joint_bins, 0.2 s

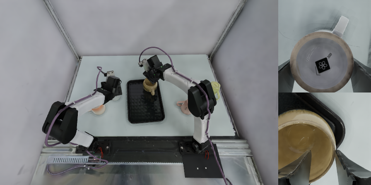R joints 32 116 94 -33 5 -17, 437 -63 98, 53 23 -82, 67 -70 24, 32. L joints -25 87 47 -10 -27 -25, 352 211 77, 72 15 -68, 19 -98 -2, 66. Camera -119 12 854, 51 2 -86, 1 -100 -2

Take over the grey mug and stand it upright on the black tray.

119 107 123 136 89 177 184 131 111 136 118 166 103 75
